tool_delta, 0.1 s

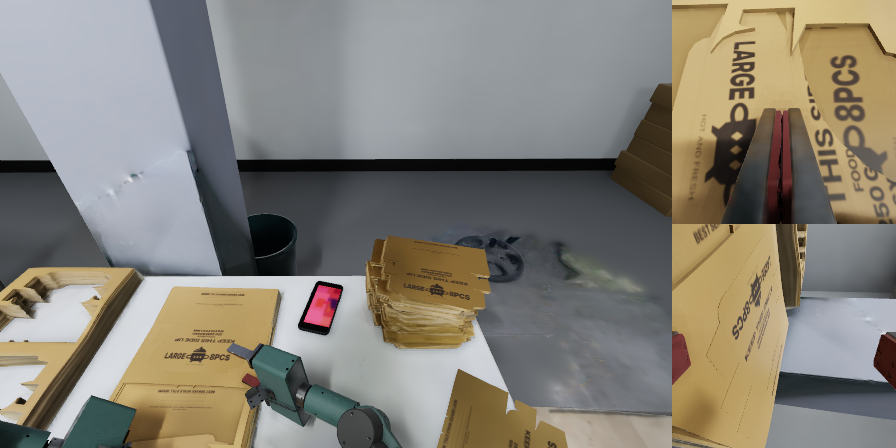R -184 592 348, -87 17 46, -14 -99 8, 86. L -292 627 182, 75 66 3, 4 0 -100, 0. Base. Camera 682, 0 58 81, 100 0 0

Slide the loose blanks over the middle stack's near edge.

R498498499502500500501 L499506499499499499500 B500500500
